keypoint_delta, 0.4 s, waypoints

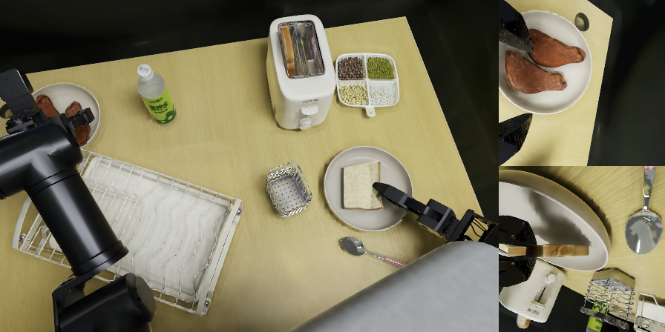R 297 823 227, -65 45 61, -54 -84 5, 10. L -425 776 376, -24 77 59, 92 0 38, 84. Camera 884, 0 95 32, 100 0 0

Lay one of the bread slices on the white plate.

R500500500510514500492487501 L500500500505500502496500499
